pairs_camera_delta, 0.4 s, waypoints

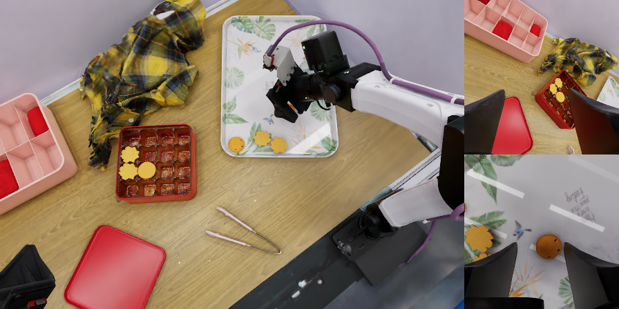R 130 -134 763, -54 -7 84, 50 -83 25, 63. L -321 172 432, -58 -65 49, 60 -75 -29, 84. Camera 752, -1 -29 -96

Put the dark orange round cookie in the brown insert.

R: position x=+16 y=+2 z=+12 rotation rx=+0.0 ry=-1.2 rz=-1.7 grip=+1 | L: position x=+0 y=+0 z=+0 rotation rx=+0.1 ry=-0.1 rz=+0.0
